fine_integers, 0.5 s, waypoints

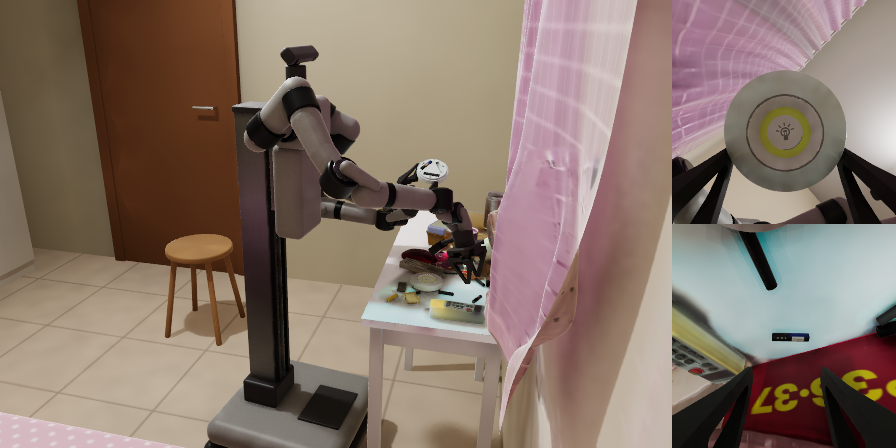R 577 -58 70, 30 -11 -95, 32 95 -1, 58. L 402 87 303, 39 -17 91, -72 56 41, 87. Base. Camera 730 -1480 728, -34 88 -34, 93 36 0
57685,-5768,7000,4609,27791,-843,5754,40198,8714,30252,3477,2875,9214,8674,0,0,0

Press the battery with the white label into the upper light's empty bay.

58492,-5780,4089,4609,27791,-843,5717,40234,8751,30280,3538,2828,9239,7018,-16,-4,12
